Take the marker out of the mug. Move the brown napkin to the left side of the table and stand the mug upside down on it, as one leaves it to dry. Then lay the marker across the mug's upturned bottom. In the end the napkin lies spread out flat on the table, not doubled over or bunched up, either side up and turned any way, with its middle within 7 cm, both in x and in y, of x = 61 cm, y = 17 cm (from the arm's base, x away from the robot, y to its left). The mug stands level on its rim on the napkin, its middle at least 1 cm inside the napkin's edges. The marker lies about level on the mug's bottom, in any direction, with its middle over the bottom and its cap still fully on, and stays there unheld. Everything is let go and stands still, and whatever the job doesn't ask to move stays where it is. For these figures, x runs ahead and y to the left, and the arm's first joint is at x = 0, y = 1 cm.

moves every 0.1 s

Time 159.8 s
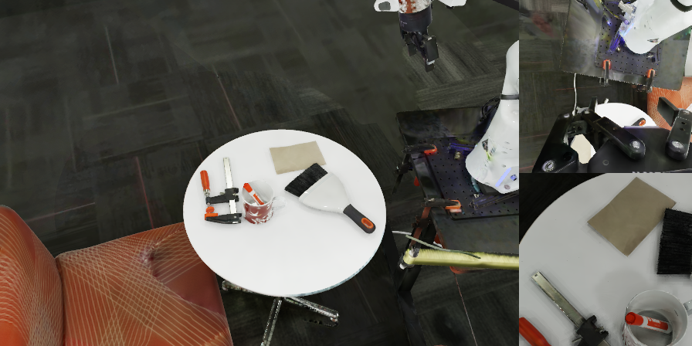C551 R606701504532594490524482405087e697612482

R488506493501503503494
R475512487502506505494
R465517480503509507495
R471514481502508505500
R469515480502508505493
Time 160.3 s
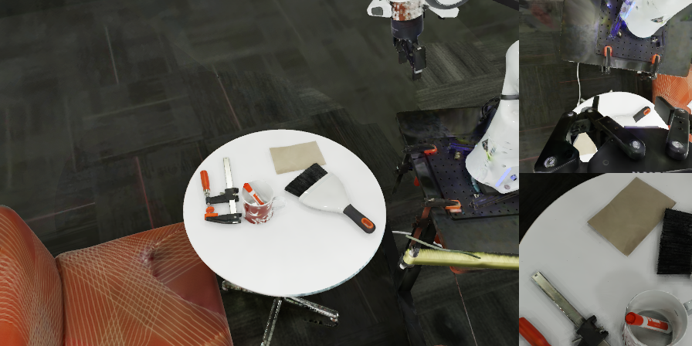C551 R599705501525596491520486403081e696612482

R466516479502509506493
R461518477502511507495
R470514480502509505500
R470515480502509505494
R467516479502510506494
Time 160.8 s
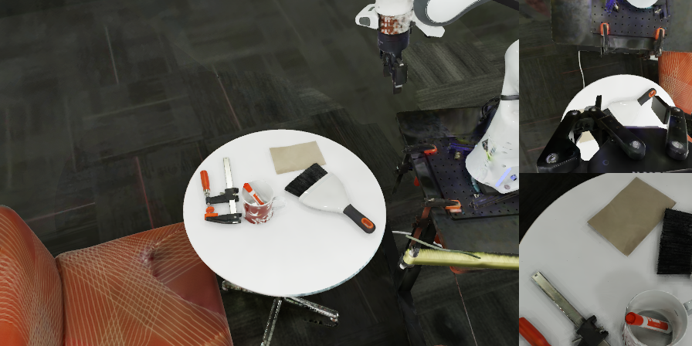C551 R586711494516598493512491401071e689610481

R462518477502511507494
R471514481502509505500
R470515480502509505494
R467516479502510506494
R462518477502511507495
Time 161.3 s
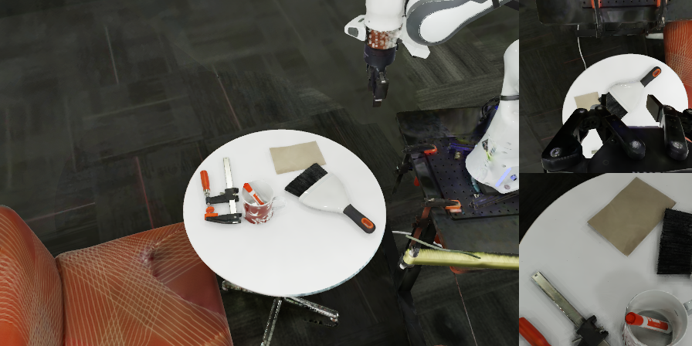C551 R574716487506600495502495400062e682608480

R471515481501509505500
R470516481501509505494
R466516480501510506494
R461518477502511508494
R469515481501509505500
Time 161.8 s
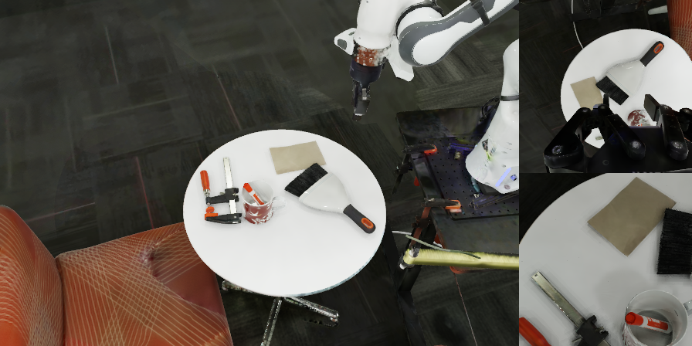C551 R562722481496600498492498400056e673607479

R468516480501509505494
R465516480502510506494
R459516478502511507494
R467513482502509505500
R465515483502508505493
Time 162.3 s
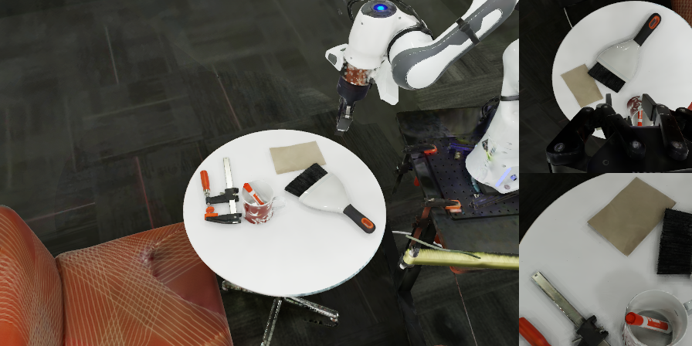C551 R552728474488599500483498401049e664607476

R462515484503509506494
R457517483504510507495
R465514486504508505500
R464516485504508505494
R461517484504509505494
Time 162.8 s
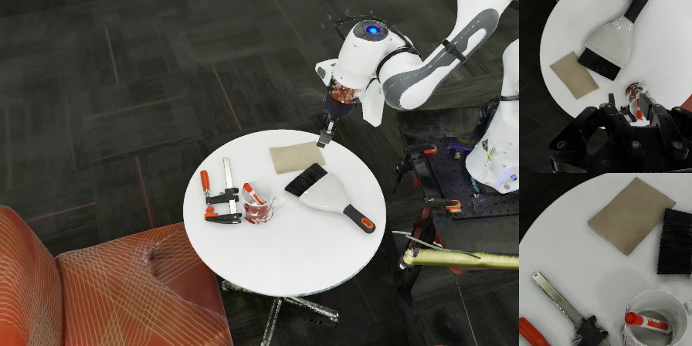C551 R539733467480598505473499404039e652608474

R457519482504510507500
R464516485503507505500
R464519484502507505500
R461521484503507505500
R457523482503508505500
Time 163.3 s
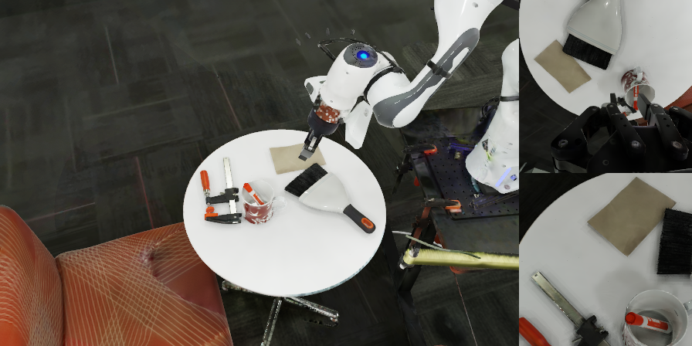C551 R528740461473596510464500407037e640612472

R465519486503506504500
R464523487502505503494
R463525488502504503494
R461527488502504503495
R466524489502503503500
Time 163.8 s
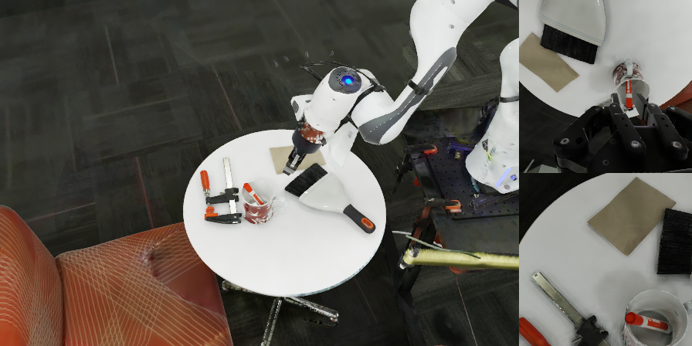C551 R518748454471595512459499409030e628618468

R469523490502502502500
R473521492
R475518494
R477515495
R480513497
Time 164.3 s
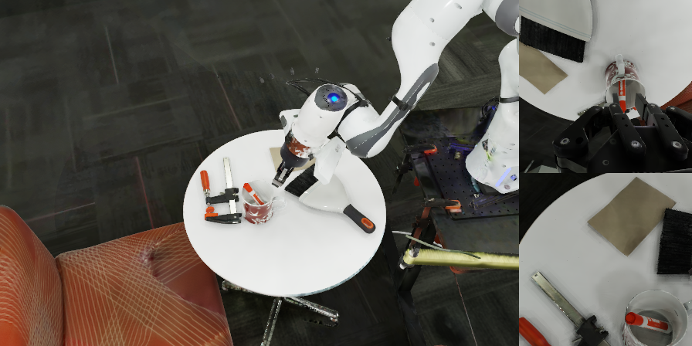C551 R511755451471595513459499409030e619624465

R483510497
R485509498
R486508498
R486507498
R486507498
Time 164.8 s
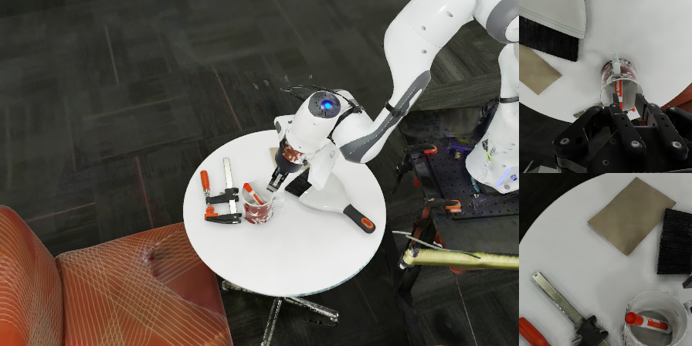C551 R508758449471595513459499409030e616627464

R488506499
R490504500
R492502501
R493500502
R494500502
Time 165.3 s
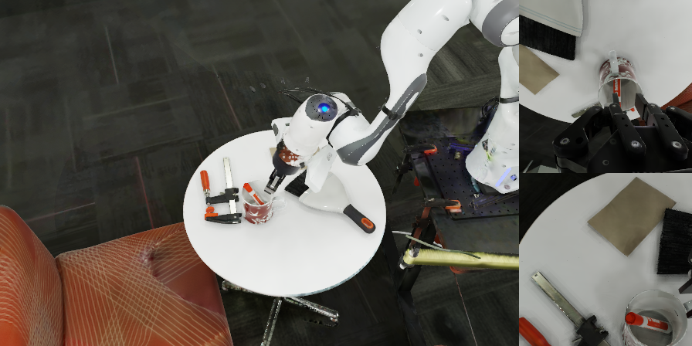C551 R506760449470595513459499409030e614628464

R495500501
R497501500
hold
hold
hold
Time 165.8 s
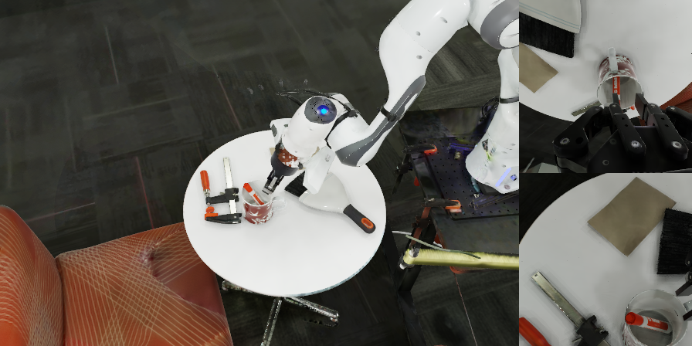C551 R505760449469594514458500409030e614629463

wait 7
R495512506
R488524511
R487527511
R483533510
R483534507
R483531506
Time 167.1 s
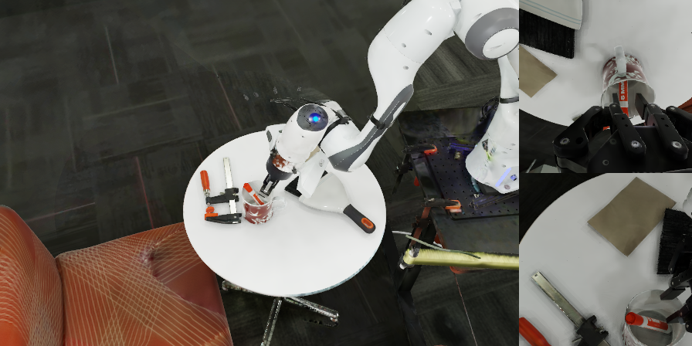C551 R502769453471594515457501410030e608635462

R484528504
R486523503
R488518503
R489515502
R491511502
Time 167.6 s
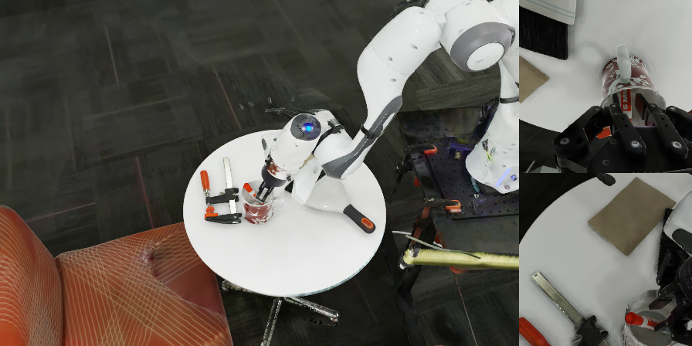C551 R500777454471594515457501410030e603641462

R492510502
R492510502
R493509502
R493508502
R493507502
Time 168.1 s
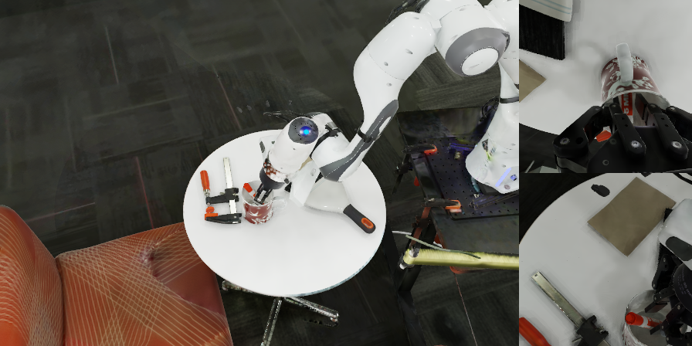C551 R498780454470594515458501409030e602643461

R494505501
R495504501
R497504501
R497504502
R497503502499499501469
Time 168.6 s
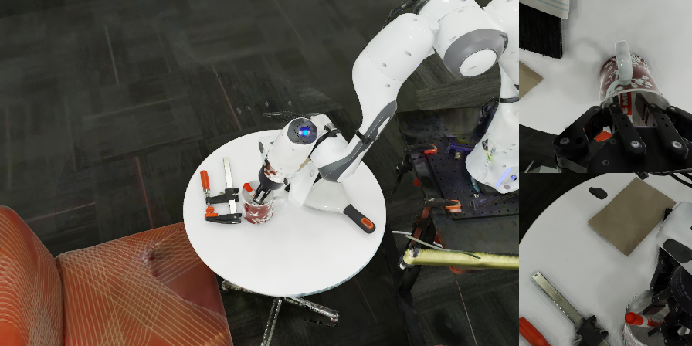C551 R497780454470594515458501409029e601644461

R498503502499499500469
R499503501499499500471
R500503500500499500481
R501503499500499499483
R501503499500499499483
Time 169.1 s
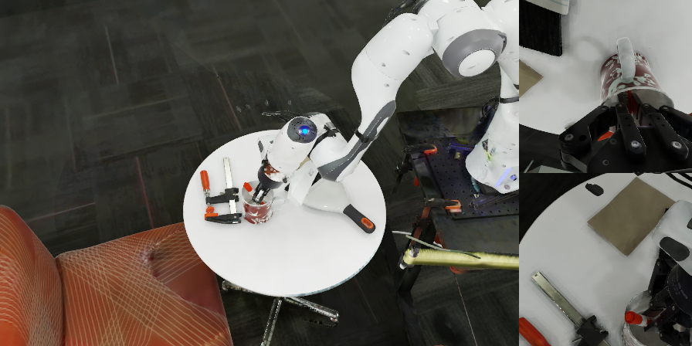C551 R497780455469594515458500409016e601644462

R501503499500499499483
R501503499
R501503499
R501503499
R501503499
R501503499
R501503499
R501503499
R501503499
R501503499
R501503499
R501503499
R501503499
R501503499
R501503499
R501503499
R501503499
R501503499
R498488501
R494473503
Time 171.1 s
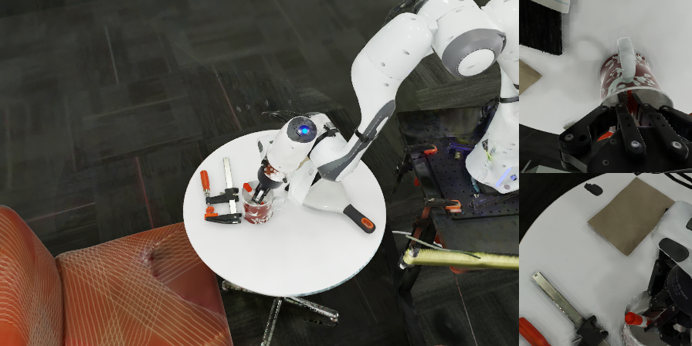C551 R497780455469594514459500409016e601644462

R493450503
R494428504
R498415507498504498490
R504411510496506496490
R509434519492511493490
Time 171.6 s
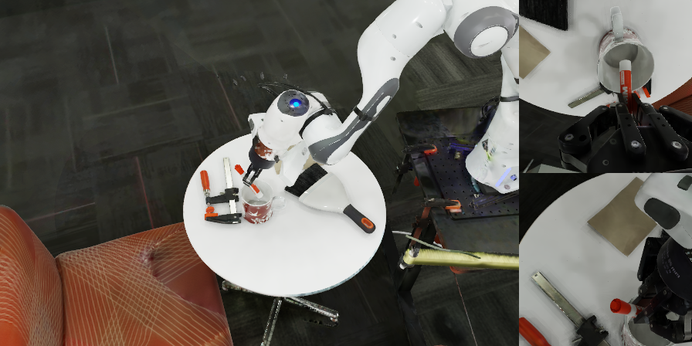C551 R491760457470595513456498410016e606636467

R512458526488515490490
R512482531486518489490
R510495531484519488490
R507500529484520488490
R504502526483520488490
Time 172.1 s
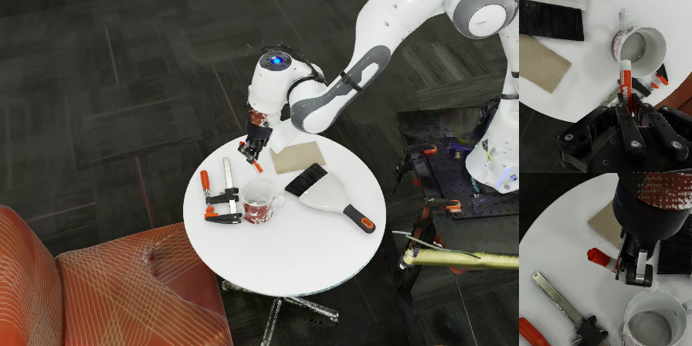C551 R494755471485599501436491424016e608634477

R501504524483520488490
R500506523483520488490
R499509522483520489490
R498511521483520489490
R498513520483520489490
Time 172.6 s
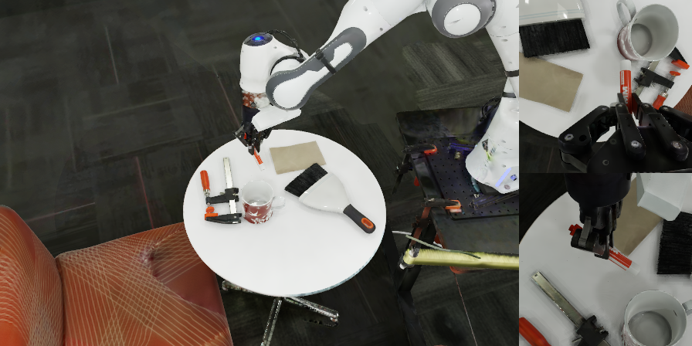C551 R495761483497599484417488445016e603641486

R497515519482520488490
R496517518482521488490
R495519517482522488490
R494521517483522488490
R493523516483522488490
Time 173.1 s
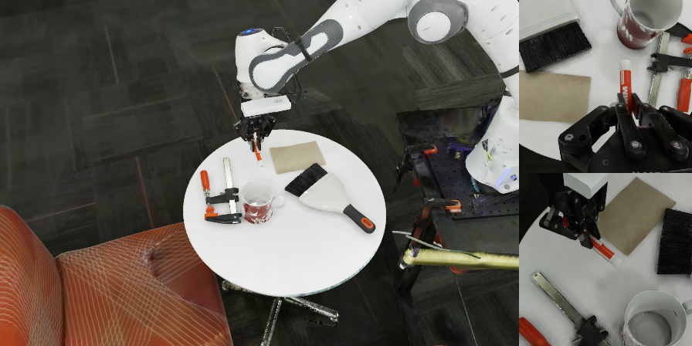C551 R496772494504593464405492469016e598653497

R492527513484520489490
R491528510486518490490
R491526506489515491490
R490516500492511493490
R490511495495508495490
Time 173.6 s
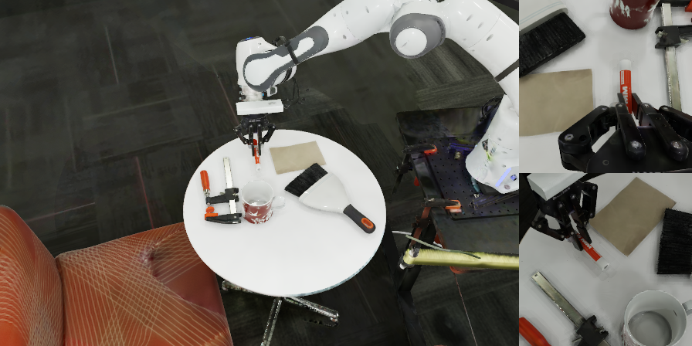C551 R496785501505587451401498486016e594668504

R490506492497505497490
R492504490498504497490
R493502491498503497490
R494500492498503497490
R495498492499503498490
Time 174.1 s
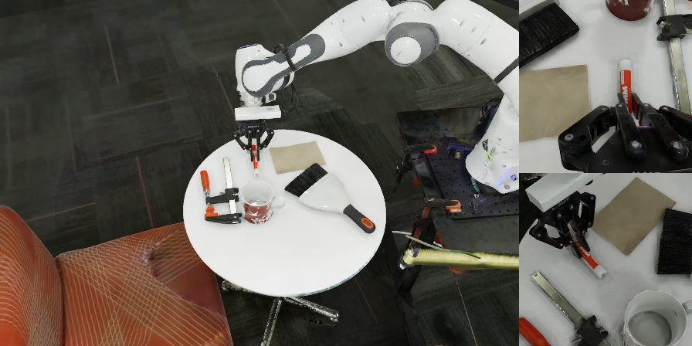C551 R495792501505586449401499488016e593675505

R495497492499503498490
R495497492499502498490
R495496492499502498490
R495497492499502498490
R496499492499502498490
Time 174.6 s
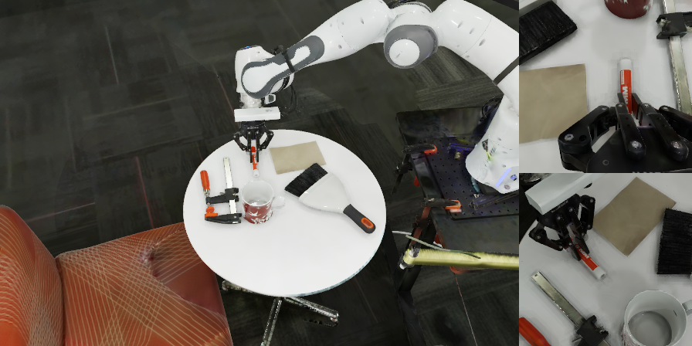C551 R495793501504586449401498488016e593677505

R497499492499502497490
R498499492500502497490
R498499492500502497490
R498499492500502498490
R498499492500502498490
R498499492500502498490
